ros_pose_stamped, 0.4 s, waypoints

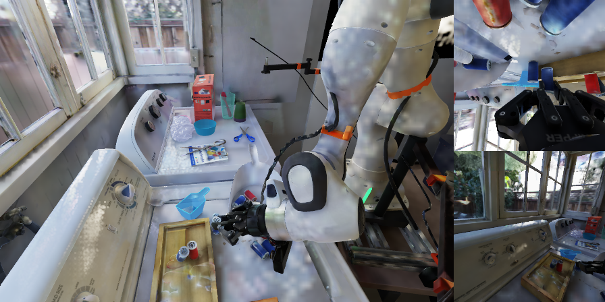R 466 282 68, 81 -27 -52, 32 95 1, 23. Camera 385 679 558, 12 -83 -54, -99 -15 0
pose: {position: {x: 0.4657, y: 0.2823, z: 0.0675}, orientation: {x: 0.145, y: 0.861, z: -0.074, w: 0.482}}
gripper: {position: 0.0227}

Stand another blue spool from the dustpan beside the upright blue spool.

pose: {position: {x: 0.4625, y: 0.2856, z: 0.0503}, orientation: {x: 0.139, y: 0.868, z: -0.078, w: 0.470}}
gripper: {position: 0.0004}
